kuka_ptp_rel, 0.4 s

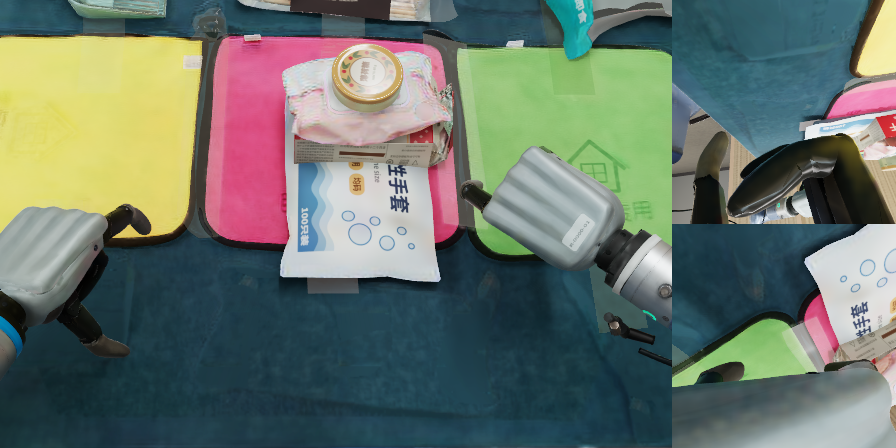R joints 33 -84 0 -74 -105 69 -41, 391 -186 71, 42 10 -90, 43 85 29, 74, tips -12 81 132, -20 143 144, -28 81 97, -43 83 85, -57 80 72. L joints -18 -84 -2 -114 67 71 38, 293 185 85, 5 -63 -77, 99 -6 12, 103, tips 14 64 142, 19 156 142, 37 81 103, 46 81 82, 59 86 68. Camera -2 3 755, 48 -1 -88, 0 -100 2

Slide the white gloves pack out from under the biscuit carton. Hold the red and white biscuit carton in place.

R: PTP_REL {A1 5.30, A2 -3.56, A3 0.00, A4 4.33, A5 -2.28, A6 -3.17, A7 -5.94}
R: GRIP(74.5)
L: PTP_REL {A1 -3.92, A2 -8.03, A3 -2.09, A4 -0.01, A5 -7.77, A6 0.16, A7 7.81}
